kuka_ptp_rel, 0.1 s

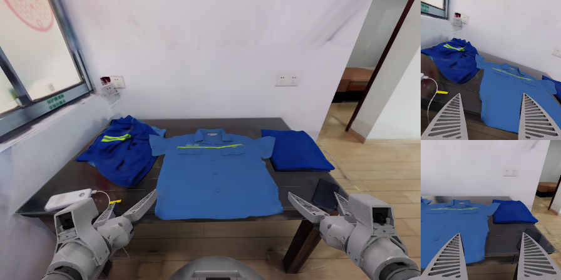R joints -142 5 10 -167 4 -26 6, 218 -275 204, 93 -3 -37, -3 -100 2, 119. L joints 141 -16 -10 -167 -17 31 -12, 215 250 195, 93 -3 -37, 9 -95 31, 119. Base. Camera -113 26 617, 84 0 -54, 0 -100 0

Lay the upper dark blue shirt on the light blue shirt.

SET_base({forward 4.9, left -1.5, turn_left 0.04})
